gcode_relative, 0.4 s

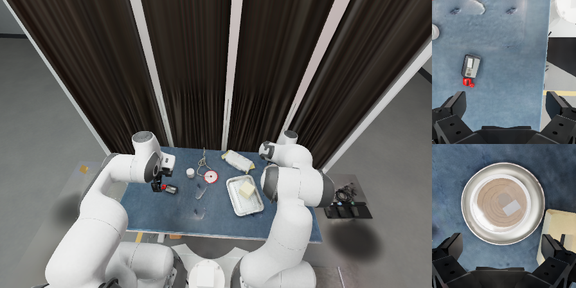R 595 -372 105, 0 -1 -100, -60 -80 1, 85. L 330 250 321, -1 -1 -100, -100 -3 1, 85. Camera -94 -30 1161, 63 4 -78, 8 -100 1

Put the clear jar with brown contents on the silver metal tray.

T1 G91 G1 X7.3 Y-2.7 Z-36.8
